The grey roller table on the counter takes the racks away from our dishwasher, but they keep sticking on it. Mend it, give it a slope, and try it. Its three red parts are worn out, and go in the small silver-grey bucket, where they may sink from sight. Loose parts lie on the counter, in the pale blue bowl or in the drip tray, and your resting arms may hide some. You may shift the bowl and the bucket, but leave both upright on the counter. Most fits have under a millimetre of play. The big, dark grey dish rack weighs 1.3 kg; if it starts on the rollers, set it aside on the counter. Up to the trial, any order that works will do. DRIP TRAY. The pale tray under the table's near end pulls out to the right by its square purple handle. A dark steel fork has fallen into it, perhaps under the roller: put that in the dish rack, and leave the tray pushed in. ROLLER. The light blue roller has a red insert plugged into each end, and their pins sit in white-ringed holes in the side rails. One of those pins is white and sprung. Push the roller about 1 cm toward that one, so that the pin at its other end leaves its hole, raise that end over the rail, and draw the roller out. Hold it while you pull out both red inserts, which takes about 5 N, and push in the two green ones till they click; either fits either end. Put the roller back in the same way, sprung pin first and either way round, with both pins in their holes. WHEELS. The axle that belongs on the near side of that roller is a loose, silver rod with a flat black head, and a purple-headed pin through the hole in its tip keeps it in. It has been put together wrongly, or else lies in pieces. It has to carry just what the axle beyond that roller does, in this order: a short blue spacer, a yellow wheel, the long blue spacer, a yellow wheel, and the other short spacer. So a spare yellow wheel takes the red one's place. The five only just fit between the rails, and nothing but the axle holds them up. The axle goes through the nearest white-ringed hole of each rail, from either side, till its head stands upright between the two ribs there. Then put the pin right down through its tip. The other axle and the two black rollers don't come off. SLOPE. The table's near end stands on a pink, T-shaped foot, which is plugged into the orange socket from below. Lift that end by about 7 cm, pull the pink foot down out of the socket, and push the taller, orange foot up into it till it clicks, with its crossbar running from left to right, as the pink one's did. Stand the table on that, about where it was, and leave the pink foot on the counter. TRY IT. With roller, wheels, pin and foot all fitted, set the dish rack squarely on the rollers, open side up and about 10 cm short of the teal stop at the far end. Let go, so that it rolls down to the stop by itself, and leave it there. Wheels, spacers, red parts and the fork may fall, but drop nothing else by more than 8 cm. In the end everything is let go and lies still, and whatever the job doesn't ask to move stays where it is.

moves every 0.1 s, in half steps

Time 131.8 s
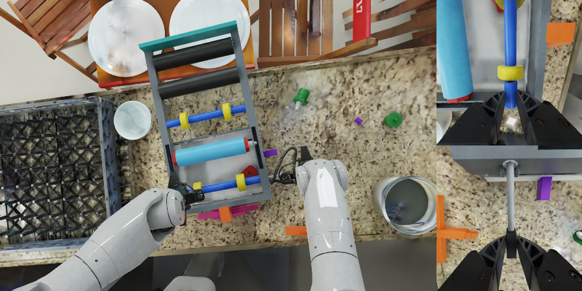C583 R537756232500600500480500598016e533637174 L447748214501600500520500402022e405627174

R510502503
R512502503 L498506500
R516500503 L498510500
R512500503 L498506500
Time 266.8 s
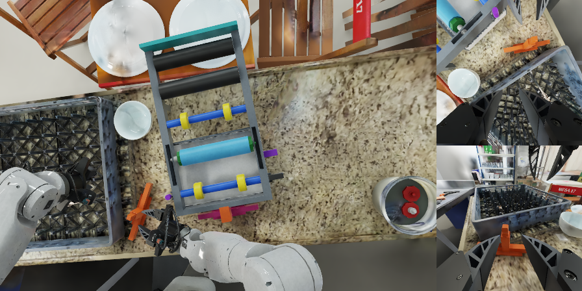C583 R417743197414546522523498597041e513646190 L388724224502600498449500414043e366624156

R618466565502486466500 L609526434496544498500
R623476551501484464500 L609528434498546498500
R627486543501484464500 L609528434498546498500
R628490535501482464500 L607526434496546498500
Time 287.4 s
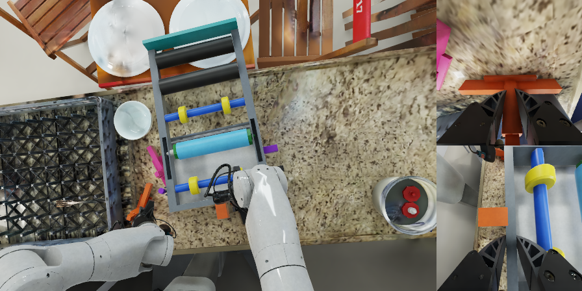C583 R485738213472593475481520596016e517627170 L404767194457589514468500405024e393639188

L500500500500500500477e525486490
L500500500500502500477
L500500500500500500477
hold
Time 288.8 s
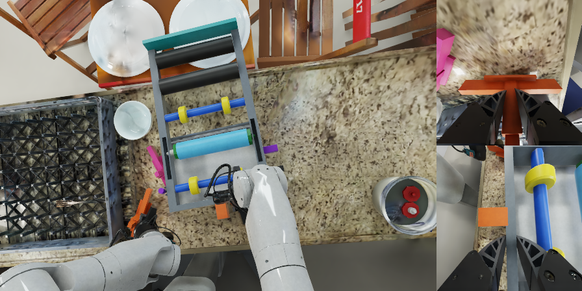C583 R485738213472593475481520596016e517627170 L407759189450585517466499406024e404632181

L571454461505528512490
L594472479495530484490
L605486490486532473490e489472463
L611498496482538471490e501474460
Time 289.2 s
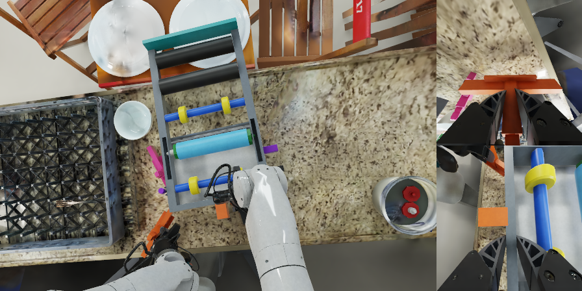C583 R485738213472593475481520596016e517627170 L427755183463591521445497417024e413627172

L603500514489550479490
L599506515491560485490
L597514515493564491490
L595518517492564493490
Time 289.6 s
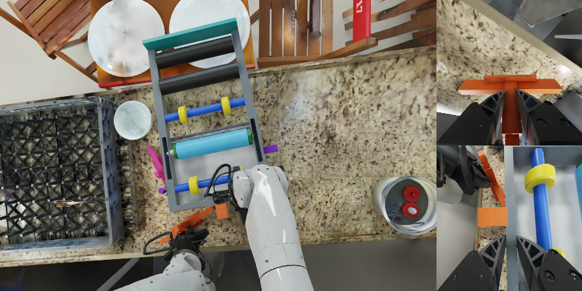C583 R485738213472593475481520596016e517627170 L448757186484595526414499449024e417627170

L591524521492558495490
L586526526494550496490
L578526526494534496490e523540540
L570524525494520498490e514546549
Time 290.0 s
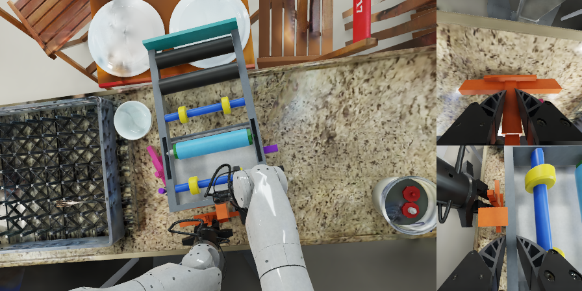C583 R485738213472593475481520596016e517627170 L465762192495597526402501478024e424632173

L565520517494508498490
L559512514
L547504511e512532527
L539502509e502532532
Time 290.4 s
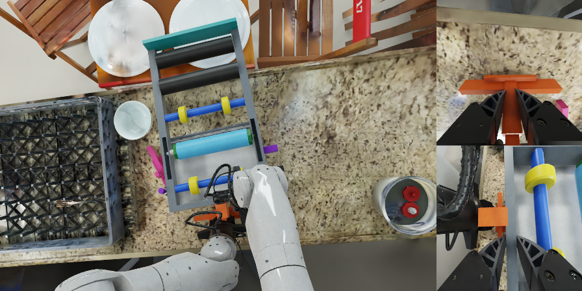C583 R485738213472593475481520596016e517627170 L476764195495597524402500481024e427638178

L524502504
L510500501
hold
hold
hold
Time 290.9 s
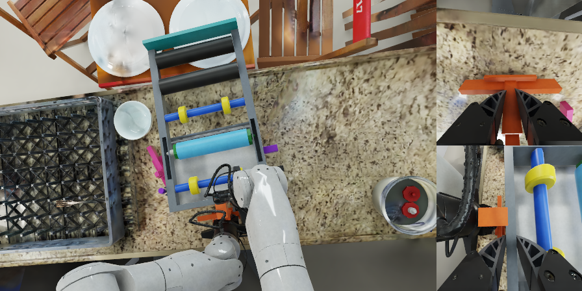C583 R485738213472593475481520596016e517627170 L478764195496597523402501481024e427640180

hold
hold
hold
L502492504500502500490
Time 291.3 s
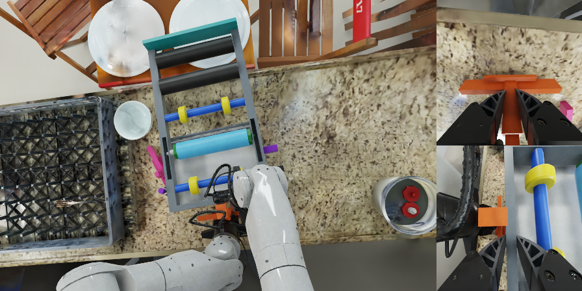C583 R485738213472593475481520596016e517627170 L478764195496597524402501481024e427640181

L502484506
L502480504
L502482504e475506518
L502490502e478510520
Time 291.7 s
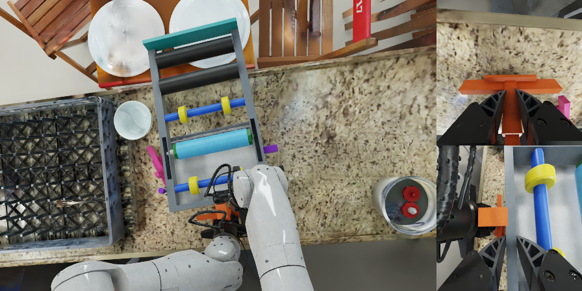C583 R485738213472593475481520596016e517627170 L478760196496597524402500482024e425640182

L500498500
hold
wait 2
R500504498 L500492504
R500506498 L499484508
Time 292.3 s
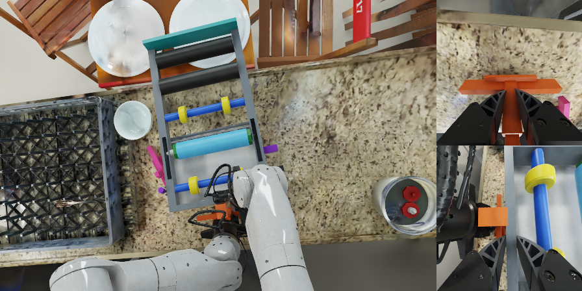C583 R485738213472593475481520596016e517627170 L478759196496597524402501481024e423640183

R502510496 L497482510
R502512494 L497482510e479502513
R504512494 L499482508e479506515
R505512492 L502484502
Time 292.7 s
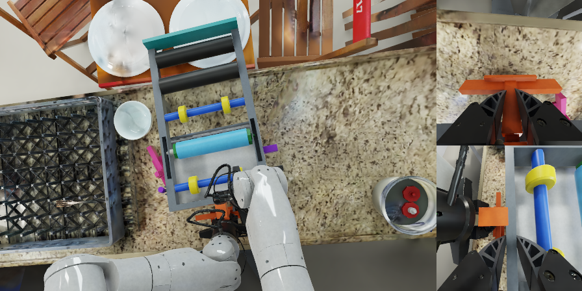C583 R484739213471593476481519596016e518627170 L477757197496597523402500482024e420640184

R507514492 L502484506
R509516491 L501482510
R509514491 L503482508
R511514493 L504482504e487502507
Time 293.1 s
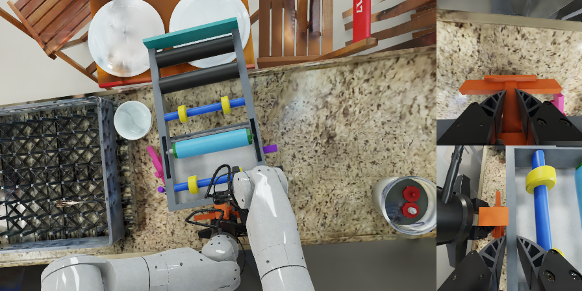C583 R484739213470593476480518596016e518627170 L476755197495597523402499482024e419640184

R511514491 L506486506e487506511
R513516491 L507490509
R508506495 L510496503
R504496498 L510502497
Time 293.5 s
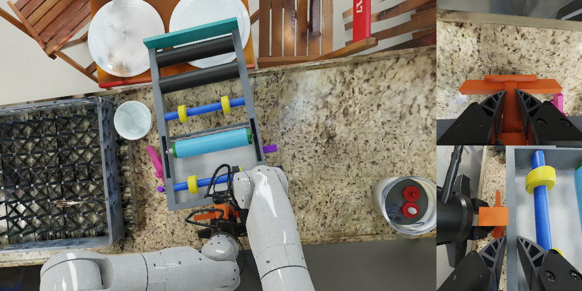C583 R484738213471593476481519596016e518627170 L477755197496597523402500481024e418641186

R504498498 L508502499
R502502496 L504502496e497508508
R500502494 L502502494
R500502494 L502502494
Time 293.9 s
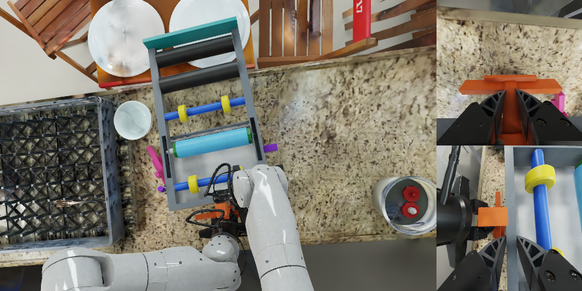C583 R485738214472593476481519596016e517627170 L477755198496597524402501481024e418642186

R500502494 L502502494
R500502494 L502500494
R500502494 L502500496
R500502496 L502500496
R500502496
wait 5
L500500500500500500518
L500500500500500500518
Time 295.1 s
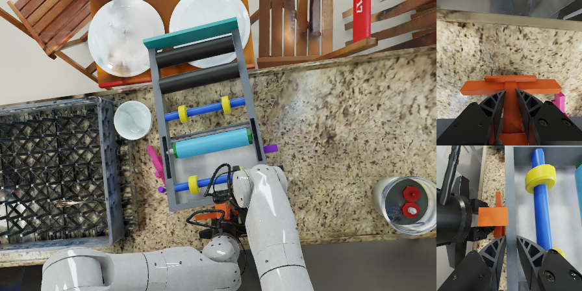C583 R485738213472593475481520596016e517627170 L478755197496597524402501482032e417642187

L503490488494500500514
L502480478488498499500
L472464474484500497500
L440454472482506497500
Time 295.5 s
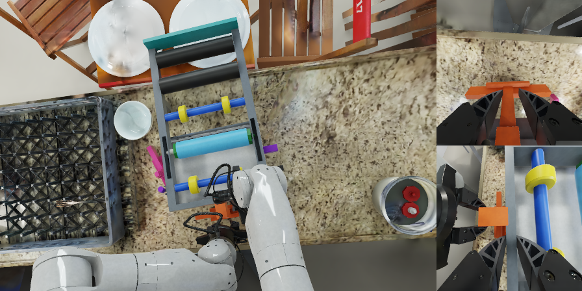C583 R485738213472593475481520596016e517627170 L475750191498599514401500484040e410640187

R500516494506500502490 L411454482478504494500
R501532486512500503490 L398456491476500494500
R499536486514500503490 L402464499478498494500
R499532488514500503490 L416472500480496495500
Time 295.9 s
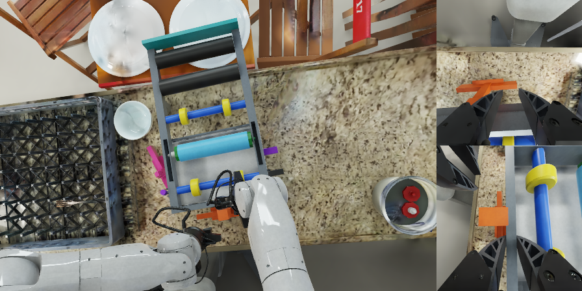C583 R485745210471594482480513597016e519627169 L457742187502600497401502487040e387638186

R499524492512500503490 L440482502486496497500
R498516494508500505490 L462488503492496499500
R498506500 L480494503
L492500501
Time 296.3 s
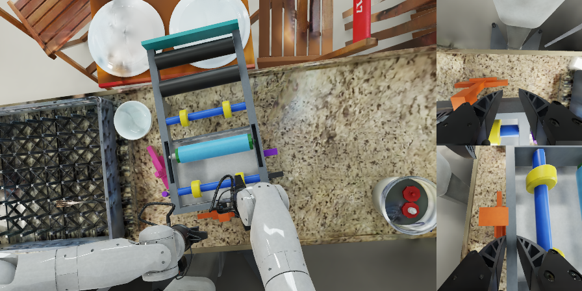C583 R485748209470594486480508598016e520627169 L450739188504600492401502486040e377639184

L494502500
L494502502
L496502502
L496502502
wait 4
Le511478485
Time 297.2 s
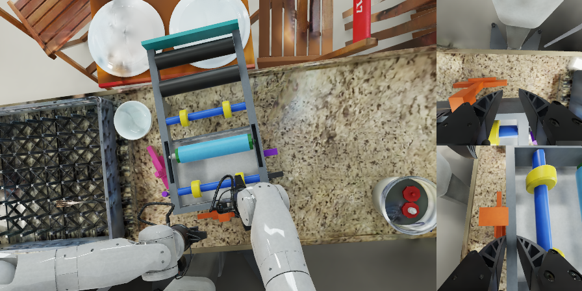C583 R485748209469594486480508598016e520627169 L450740187503600491401502485040e378638183

Le526458468
Le535448458
Le539450455
Le546448449
